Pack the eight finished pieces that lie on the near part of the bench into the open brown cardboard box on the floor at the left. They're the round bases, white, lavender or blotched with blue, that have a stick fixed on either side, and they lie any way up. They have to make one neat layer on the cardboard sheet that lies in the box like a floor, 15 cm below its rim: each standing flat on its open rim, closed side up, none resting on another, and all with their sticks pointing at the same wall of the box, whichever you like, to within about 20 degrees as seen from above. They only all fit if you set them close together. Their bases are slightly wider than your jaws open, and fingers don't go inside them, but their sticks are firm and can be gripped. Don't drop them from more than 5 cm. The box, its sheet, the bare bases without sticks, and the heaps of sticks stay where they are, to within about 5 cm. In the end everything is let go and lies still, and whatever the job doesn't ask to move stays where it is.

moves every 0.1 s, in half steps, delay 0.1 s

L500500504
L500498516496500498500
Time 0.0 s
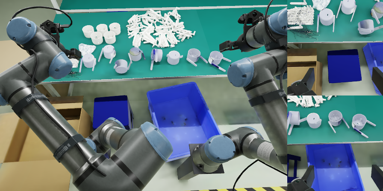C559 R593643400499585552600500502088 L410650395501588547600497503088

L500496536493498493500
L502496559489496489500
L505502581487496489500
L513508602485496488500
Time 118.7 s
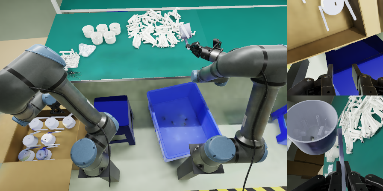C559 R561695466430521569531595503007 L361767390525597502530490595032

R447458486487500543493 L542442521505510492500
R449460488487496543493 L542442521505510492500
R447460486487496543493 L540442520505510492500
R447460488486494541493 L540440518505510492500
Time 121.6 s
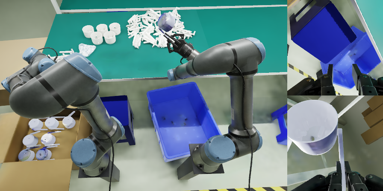C559 R524665456421468552444574462007 L397718419543590510552467579032

L680358717525518491500
L632404639517514492500
L669390631517514488500
L725364629520520484500
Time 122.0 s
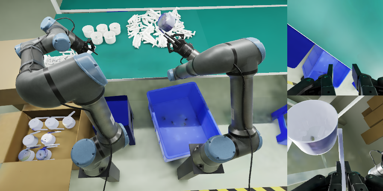C559 R524665456421468552444574462007 L422698448549586516557455569032

L705376615518518486500
L725376581514520483500
L761360557513522477500
L736374548512520481500
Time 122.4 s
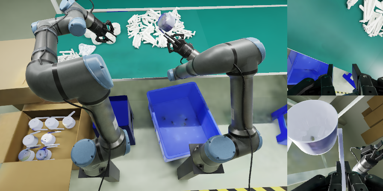C559 R524665456421468552444574462007 L469671469561577519559440554032

L724384512508520481500
L729382487508522481500
L705392486506520481500
L662416469504516484500
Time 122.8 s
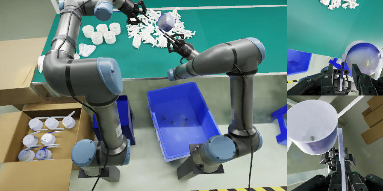C559 R524665456421468552444574462007 L511649468572568514558430542032

L634430466501514488500
L637430465501514488500
L558470482499506494500
L513494495
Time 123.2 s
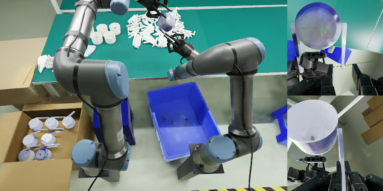C559 R524665456421468552444574462007 L530639464577563509556426538032

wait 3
L508508503
L518516504
L526522505502502500500
L528524503
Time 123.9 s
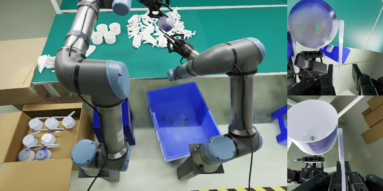C559 R524665456421468552444574462007 L532641464578563509556426538032

L526522503
L524520503
L518516502
L516514502
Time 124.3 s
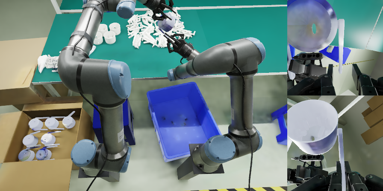C559 R524665456421468552444574462007 L536644465578563509556426537032

L516514502
L516516502
L514516502
L512514501
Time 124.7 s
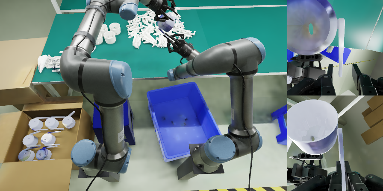C559 R524665456421468552444574462007 L539646465578563509556426537032

L512512501
L512510501
L510510499
L508510499
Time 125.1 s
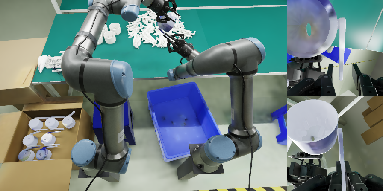C559 R524665456421468552444574462007 L541648465578563509556426537032

L508510501
L508508501
L508508501
L506504501
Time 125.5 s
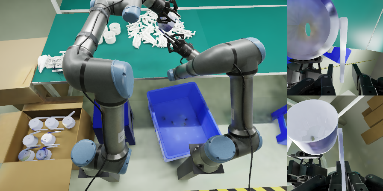C559 R524665456421468552444574462007 L542649465578563509556426537032

L504506500
L504506500
L506506501
L506506501
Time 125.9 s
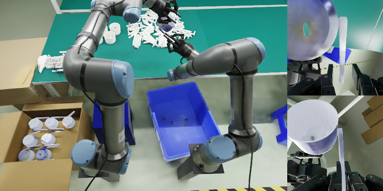C559 R524665456421468552444574462007 L543649465578563509556426537032

L504506500
L504506500
L504506500
L506506501
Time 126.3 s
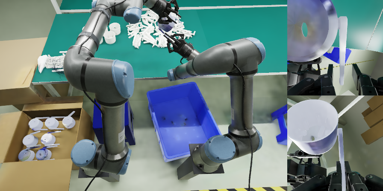C559 R524665456421468552444574462007 L544650465578563509556426537032

L504506500
L504506500
L502504500500500502468
L502504500500500502468
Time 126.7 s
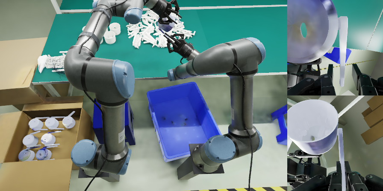C559 R524665456421468552444574462007 L544650465577563509556426537031

L502504500500500500469
L502502500500500500485
L502502500500500500493
L502500498500500500493
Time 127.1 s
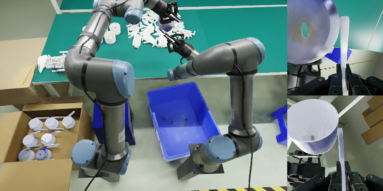C559 R524665456421468553444574462007 L544651465577563508556426537008

L502500498500500500493
hold
hold
hold
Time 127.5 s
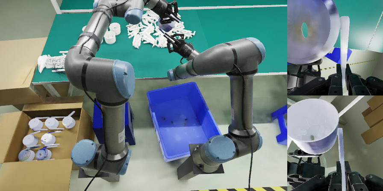C559 R524665456421468552444574462007 L545651465577563508556426537008

hold
R500498500500502500529
R500498500500502500529
R500498500500500500529
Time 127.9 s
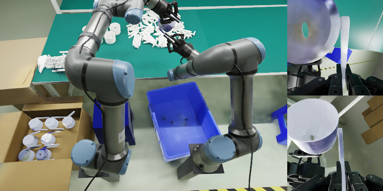C559 R524665456421468553444574462019 L545651465577563508556426537008

R500496500500500500516
hold
hold
hold
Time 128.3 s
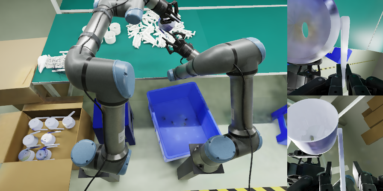C559 R524665456421468553444574462036 L545651465577563508556426537008

hold
L484488500
L468476499
L452462497
L448458494
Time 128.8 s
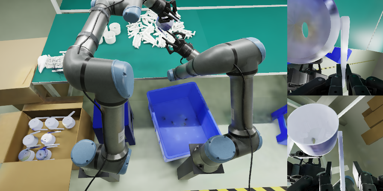C559 R524665456421468553444574462036 L540648465577563508556426537008

L466470496
L484488498
hold
hold
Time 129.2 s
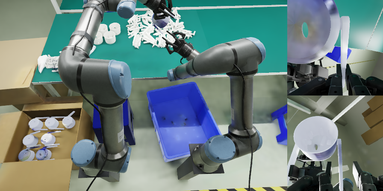C559 R524665456421468553444574462036 L536644464577563508556426537008

hold
L494504499
L472508495502498502493
L441514488501492506493
L410522480503488510493
L385530469503484512493
L366540457504482515493
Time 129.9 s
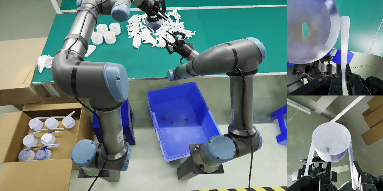C559 R524665456421468553444574462036 L522647461573567514558428540008

L353552442504480517493
L349564427504480519493
L348574413504478519493
L354584402502478518493
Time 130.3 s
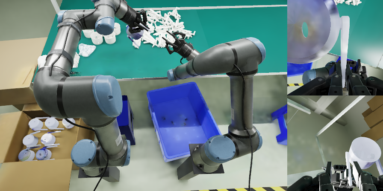C559 R524665456421468553444574462036 L495658449563574524560434545008

L363592395502478518493
L377598392500478518493
L393598392500480518493
L409596396498482516493
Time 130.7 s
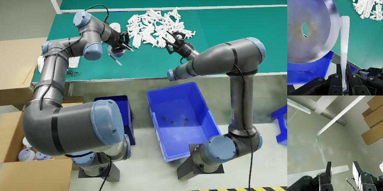C559 R524665456421468553444574462036 L472675429551580533560440553008

L426588405496484516493
L442578421497486512493
L460560441499490510493
L474538463499494506493
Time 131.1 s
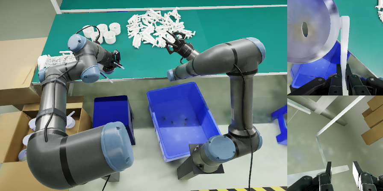C559 R524665456421468553444574462036 L461689414541584536559446560008

L490518485
L496506498
hold
hold
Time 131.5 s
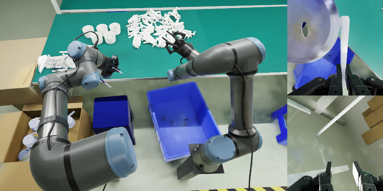C559 R524665456421468553444574462036 L459691412539585536559447560008

hold
L491508505
L466526518498496502493
L428554536497490506493
L386584550495482510493
L349612554493478511493
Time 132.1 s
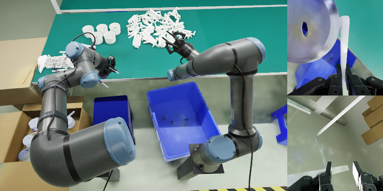C559 R524665456421468553444574462036 L449699417535586537558449564008

L316638548489474513493
L291664532487472513493
L274684504484468514493
L268698471484466514493
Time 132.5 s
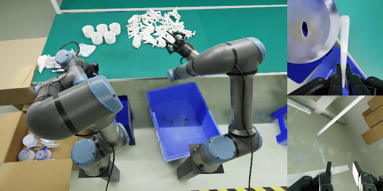C559 R524665456421468553444574462036 L413727424521591535549459577008

L270708435482464514493
L357634446487478507493
L368636423485478506493
L369650395483474506493
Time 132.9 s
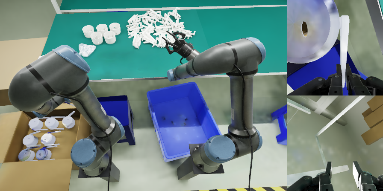C559 R524665456421468553444574462036 L377760411508596528535471589007

L384636405485476506493
L407626391485478504493
L416632370483476504493
L406676313477466504493
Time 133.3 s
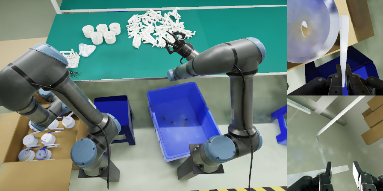C559 R524665456421468553444574462036 L360783393502598520523480595007

L441654319478468502493
L472632328480472500493
L495610347482476498493
L510590368484480498493
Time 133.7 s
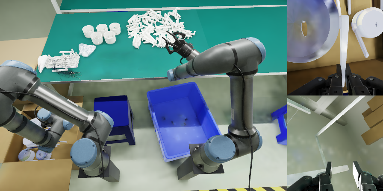C559 R524665456421468553444574462036 L352808361499600507504493600007

L515568395488484497493
L518548424490488497493
L513528453494492497493
L508512479
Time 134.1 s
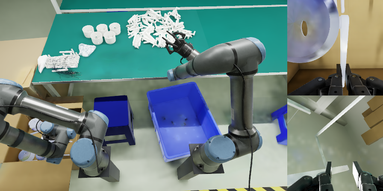C559 R524665456421468553444574462036 L355818346500600500496500600007

L501502494
hold
hold
hold
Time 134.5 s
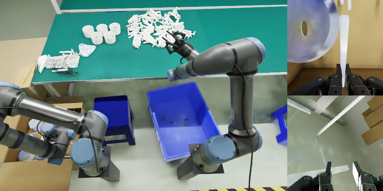C559 R524665456421468553444574462036 L355818345501600500495500600007

hold
L500512500
L500524500
L502534500
L502524500
L504526500
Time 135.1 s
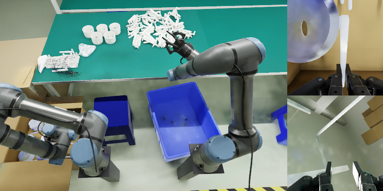C559 R524665456421468553444574462036 L355823345500600500495500600007

L502528500
L504536500
L502524500
L502524500
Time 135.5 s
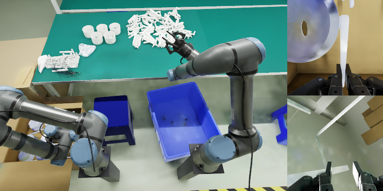C559 R524665456421468553444574462036 L356828345500600500495500600007

L500526500
L502534500
L502526500
L502526500
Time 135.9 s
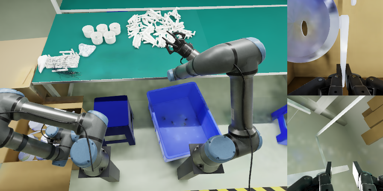C559 R524665456421468553444574462036 L355832345500600500495500600007

L502528500
L502534500
L502524500
L502524500
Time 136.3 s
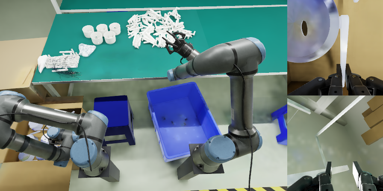C559 R524665456421468553444574462036 L355837345500600500495500600007

L502528498
L502536498
L502526500
L502522500
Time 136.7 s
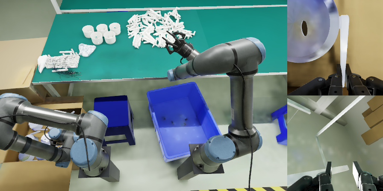C559 R524665456421468553444574462036 L355842345500600500495500600007

L502524500
L502524500
L502516500
L502508500
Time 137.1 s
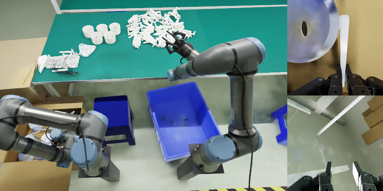C559 R524665456421468553444574462036 L355846345500600500495500600007

L502504498
L502504500500500500514
L500502500500500500514
L502502500500500500514
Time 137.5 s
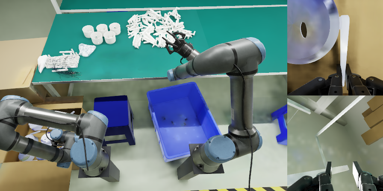C559 R524665456421468553444574462036 L355846345500600500495500600017

hold
L502476500
L500450500
L490414503
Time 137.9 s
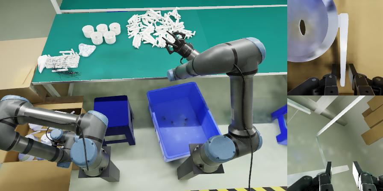C559 R524665456421468553444574462036 L356841345501600500495500600021

L479398506
L459388512500500500511
L444392516500500500511
L429394521500500502510
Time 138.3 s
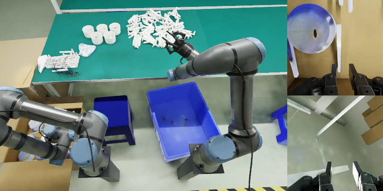C559 R524665456421468553444574462036 L350824347501600500495500600032

L425394522
L421394524
L419396523
L421396524500500500540
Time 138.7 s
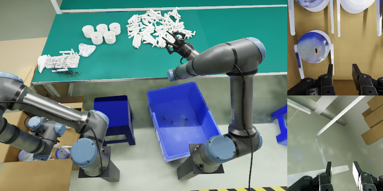C559 R524665456421468553444574462036 L336805351500600500495500600032

L421396524500500500540
L421394524500500500540
L421396522502500500540
L421394522502500500529
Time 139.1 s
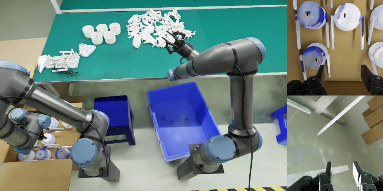C559 R524665456421468553444574462036 L322786355501600500495500600071

L421396524500500500516
L421394524
L423396524
L423394524
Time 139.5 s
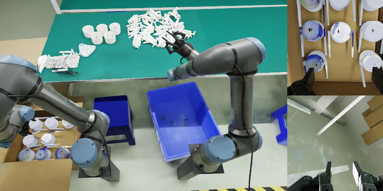C559 R524665456421468553444574462036 L308768359501600500495501600087

L421394524
L436414519
L450434515
L477466508
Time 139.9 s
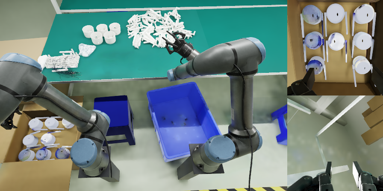C559 R524665456421468553444574462036 L296751362501600500495500600087

L490482503
hold
hold
hold
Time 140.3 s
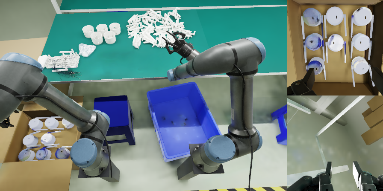C559 R524665456421468553444574462036 L295750363501600500495500600087

hold
hold
hold
hold
